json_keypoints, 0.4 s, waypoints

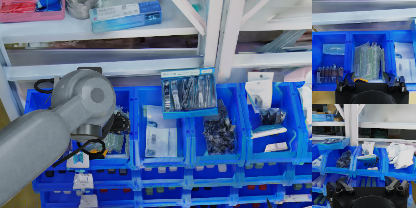R 531 -224 84, 95 12 -27, 13 -99 3, 89. L 686 144 107, 42 0 -91, -1 -100 0, 70. Camera 138 56 968, 58 -2 -81, -4 -100 0
{"right": {"points": [416.5, -238.0, 116.8, 523.8, -169.7, 82.0, 538.3, -278.1, 85.8]}, "left": {"points": [636.0, 144.1, 215.7, 685.8, 98.7, 106.6, 687.0, 189.0, 107.0]}}

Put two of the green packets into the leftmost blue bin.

{"left": {"points": [673.2, 143.2, 158.7, 722.8, 97.9, 49.6, 724.2, 188.0, 50.0]}}
